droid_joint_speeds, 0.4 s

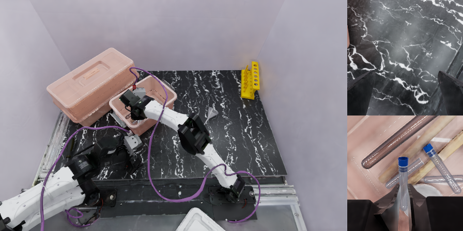R joints 52 142 128 -45 19 42, 390 132 52, 56 18 -81, 11 -98 -14, 10. L joints -46 39 25 -21 9 6, 154 111 106, 44 -69 -57, -84 -54 0, 91. Camera -153 -28 897, 54 -3 -84, -2 -100 2

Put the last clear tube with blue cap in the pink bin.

[0.00, 0.00, -0.01, 0.01, 0.00, 0.00, 1.00, 0.00, 0.00, 0.00, 0.00, 0.00, 0.00, 0.01]
